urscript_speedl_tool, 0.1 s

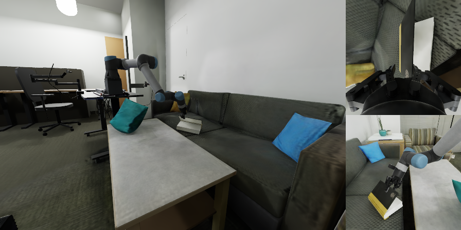R 120 320 1256, 22 78 59, -30 63 -72, 50. Camera 422, 0 24 97, 100 0 0

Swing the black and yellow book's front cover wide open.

speedl(in_tool([0.000, -0.064, 0.012, -0.20, 0.06, -0.05]), a=5)
rq_move(104)
